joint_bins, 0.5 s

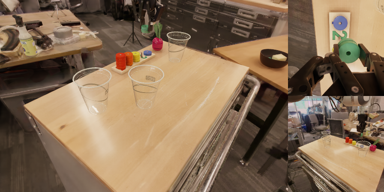R joints -9 55 4 -50 -4 107 -96, 785 -99 134, 4 -1 -100, -100 -2 -4, 37. Camera 341 455 348, 49 -62 -62, -77 -64 4

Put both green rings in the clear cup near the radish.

106 83 129 59 129 152 109 0
